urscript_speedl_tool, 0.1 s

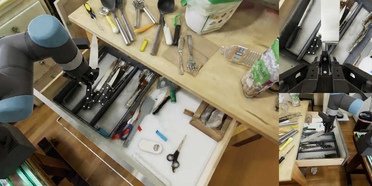R -198 591 352, 7 99 11, 100 -7 0, 16. Camera 833, 0 89 45, 100 0 0

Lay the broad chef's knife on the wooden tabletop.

speedl(in_tool([0.030, 0.204, -0.025, 0.02, -0.05, 0.04]), a=5)
rq_move(255)
